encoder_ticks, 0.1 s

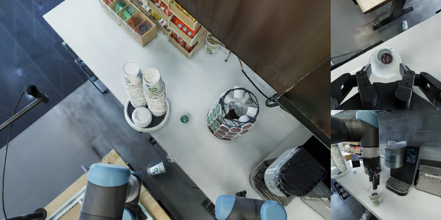R joints -229 -89 102 -99 -92 -203, 404 -277 161, -6 2 -100, 44 90 -1, 60. Camera 245 -17 1240, 18 22 -96, 75 -66 -1
-563,1031,3203,921,1004,-263,60

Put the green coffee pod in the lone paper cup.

-557,1025,3208,918,1007,-268,60
